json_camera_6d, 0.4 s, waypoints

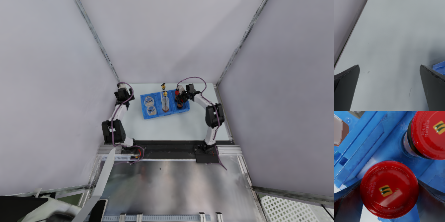R 132 -104 1064, -54 0 84, 61 -68 40, 68. L -370 -130 996, -31 -47 83, 94 -29 18, 87. Camera 977, 0 -52 -86
{"right": {"position": [0.132, -0.104, 1.064], "rotation": [-0.574, -0.730, -0.372, 0.614, -0.684, 0.395], "gripper": 0.068}, "left": {"position": [-0.370, -0.130, 0.996], "rotation": [-0.155, -0.831, -0.534, 0.938, -0.293, 0.183], "gripper": 0.087}}

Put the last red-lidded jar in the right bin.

{"right": {"position": [0.135, -0.097, 1.061], "rotation": [-0.574, -0.728, -0.375, 0.594, -0.685, 0.421], "gripper": 0.032}, "left": {"position": [-0.370, -0.130, 0.996], "rotation": [-0.156, -0.831, -0.534, 0.938, -0.293, 0.183], "gripper": 0.088}}
